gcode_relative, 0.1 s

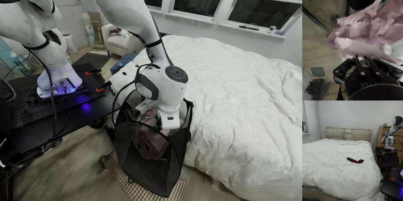R 276 -552 133, 0 0 -100, 98 20 0, 24. Camera 46 -698 637, 47 48 -74, 78 -62 9

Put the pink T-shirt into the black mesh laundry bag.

G91 G1 X-0.4 Y-0.9 Z-2.5 A0.0 B0.0 C0.0 S0.3
